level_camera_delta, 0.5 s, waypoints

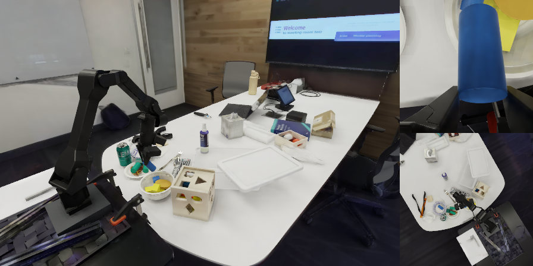R -249 491 724, -17 97 -19, 55 -6 -83, 26. Camera 638, -1 45 90, 100 2 0

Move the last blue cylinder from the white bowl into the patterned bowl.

R430517711563482500496
